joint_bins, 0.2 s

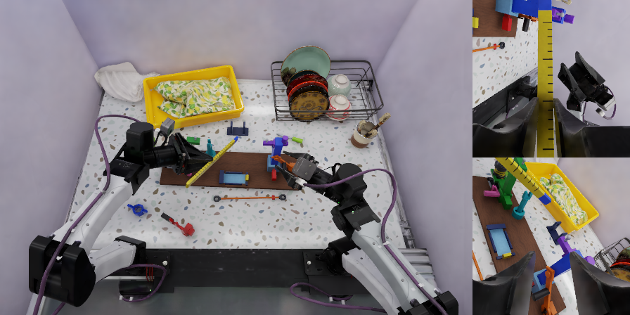R joints 20 38 22 13 -35 -32, 242 -125 232, 57 82 -5, 72 -47 51, 39. L joints -15 64 44 -12 46 -70, 243 86 232, 37 -85 -37, 23 -30 93, 18. Camera -159 8 966, 49 -1 -87, 0 -100 1

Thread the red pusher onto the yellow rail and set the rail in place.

144 158 126 165 128 112 120 128 125 122 135 125 103 9
